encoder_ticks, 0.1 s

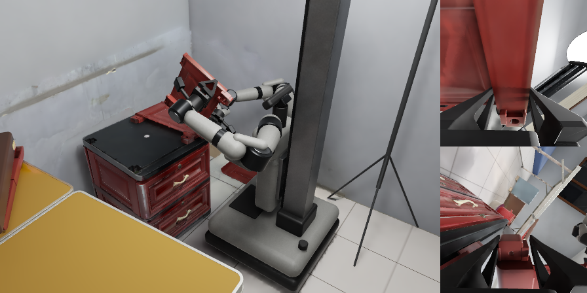R joints -54 52 -52 -134 -56 -39 -2, 282 105 567, -11 94 -32, -56 21 80, 53. L joints -103 108 -65 -110 121 74 -88, 181 185 857, -4 -96 26, -56 24 79, 59. Camera -600 1236 1483, 48 -67 -56, -82 -58 0
1434,2640,1458,522,1407,1601,2024,53,878,3279,1307,793,3424,2894,1043,59

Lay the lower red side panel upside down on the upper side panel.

1438,2643,1459,523,1404,1608,2020,12,877,3279,1307,793,3424,2893,1043,19
